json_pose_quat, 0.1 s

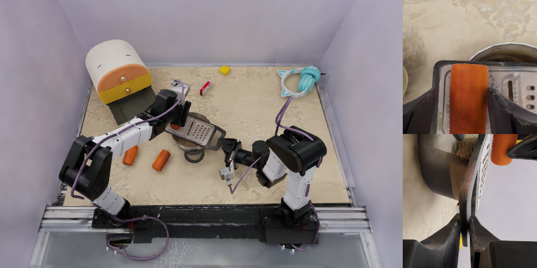R 285 -61 79, 40 89 -22, 9 20 98, 9. L 384 104 130, 73 -29 -62, -39 -92 -3, 54. Camera -161 18 974, 47 0 -88, 0 -100 0
{"right": {"position": [0.285, -0.061, 0.079], "rotation": [0.133, 0.164, 0.762, 0.612], "gripper": 0.009}, "left": {"position": [0.384, 0.104, 0.130], "rotation": [0.075, 0.880, -0.187, 0.431], "gripper": 0.054}}

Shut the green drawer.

{"right": {"position": [0.285, -0.062, 0.079], "gripper": 0.000}, "left": {"position": [0.364, 0.144, 0.168], "rotation": [-0.004, 0.860, -0.047, 0.509]}}
